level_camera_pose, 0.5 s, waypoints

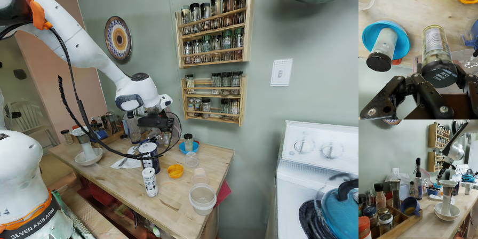R -100 327 719, 17 89 43, -95 2 32, 50. Camera 482, -3 35 94, 100 9 0
R475582430517589543405502532050

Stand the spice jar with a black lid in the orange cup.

R485584389492588547401500483009
